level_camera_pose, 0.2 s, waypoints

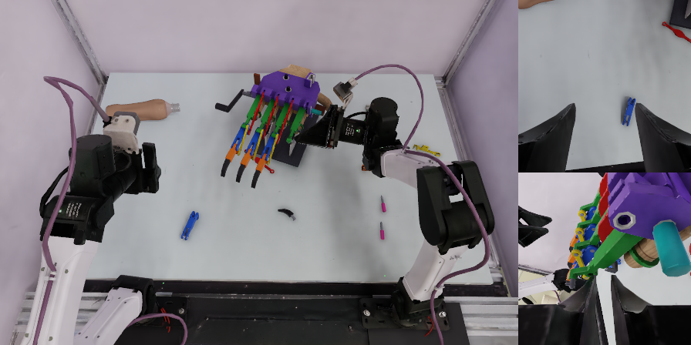R 90 756 545, -96 5 27, 19 85 50, 14. L -259 691 419, 11 55 83, 99 -1 -12, 62. Camera 958, -1 86 51, 100 1 0
R523689386404505527519585550014 L435673355511555583599499488062

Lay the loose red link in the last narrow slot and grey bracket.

R522689386404506527519585549013 L435672355510555583599499489063
